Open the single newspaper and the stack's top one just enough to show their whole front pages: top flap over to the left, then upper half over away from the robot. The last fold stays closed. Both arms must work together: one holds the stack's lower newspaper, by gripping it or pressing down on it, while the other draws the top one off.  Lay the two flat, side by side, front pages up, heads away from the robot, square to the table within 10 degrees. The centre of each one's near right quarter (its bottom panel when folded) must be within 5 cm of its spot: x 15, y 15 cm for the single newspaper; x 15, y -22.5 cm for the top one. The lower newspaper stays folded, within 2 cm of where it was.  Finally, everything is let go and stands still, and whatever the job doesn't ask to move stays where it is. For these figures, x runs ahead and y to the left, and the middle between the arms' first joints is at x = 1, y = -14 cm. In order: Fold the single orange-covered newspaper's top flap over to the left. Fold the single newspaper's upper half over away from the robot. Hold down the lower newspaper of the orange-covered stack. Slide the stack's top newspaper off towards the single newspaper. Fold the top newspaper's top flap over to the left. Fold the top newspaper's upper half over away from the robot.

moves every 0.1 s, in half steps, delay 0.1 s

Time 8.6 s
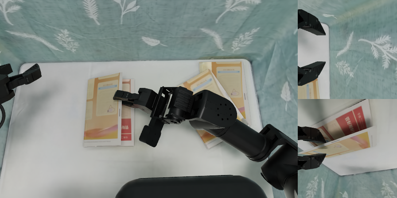C574 R469667301430566527438425524032e590643242 L403638318500571571600500499079e378608196

R464454506505494512500
R458450508507494518500
R466460506505496514500
R464466508503496514500
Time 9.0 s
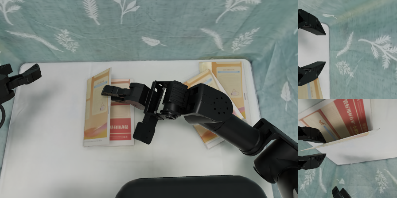C574 R461657302423559526444419518032e585643246 L403638318500571571600500499079e378608196

R448458510505494520500
R462468508505496514500
R458476506505494514500
R440474507505492520500
